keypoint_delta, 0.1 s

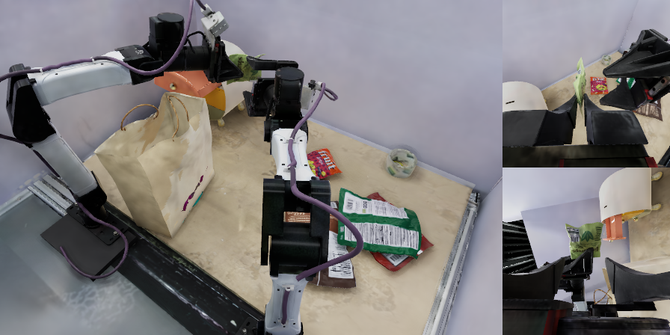R 1 453 728, -23 8 97, -11 99 -11, 87. L -34 459 771, 91 17 37, 37 3 -93, 11. Camera 819, 0 73 68, 100 0 0

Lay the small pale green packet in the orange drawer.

R513516492472554503535536479 L480498497497500511498503502
